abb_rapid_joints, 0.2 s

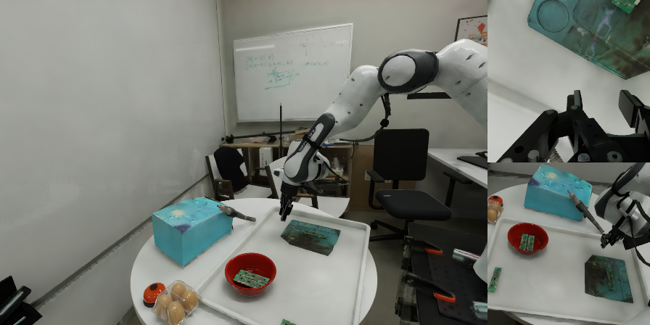R joints -14 44 3 -109 15 164 -56, 654 -129 79, 22 6 -97, -51 86 -6, 45. Camera 302 740 590, 50 -82 -27, -86 -51 -5
MoveAbsJ [-13.8,43.6,2.6,-108.7,15.4,163.9,-56.1], vmax, fine, tool0;
g_MoveTo 44.6;

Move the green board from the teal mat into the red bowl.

MoveAbsJ [-8.7,38.4,-3.6,-117.3,17.1,162.4,-44.8], vmax, fine, tool0;
g_MoveTo 44.3;
